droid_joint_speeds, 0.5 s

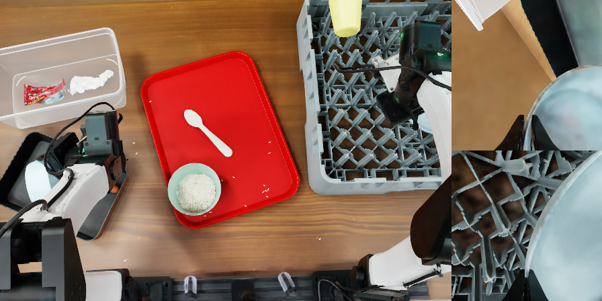R joints -10 102 83 -60 18 -31, 355 -356 144, 13 -30 -94, 31 -89 33, 3. L joints 3 89 38 -11 -66 63, 279 410 122, 18 91 -37, -59 -20 -78, 7. Camera 40 23 891, 30 0 -95, -3 -100 -1

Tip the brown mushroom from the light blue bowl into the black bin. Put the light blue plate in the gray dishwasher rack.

[-0.01, 0.01, -0.07, 0.10, -0.01, -0.01, 1.00, -0.13, 0.24, 0.08, -0.08, -0.23, -0.14, 1.00]
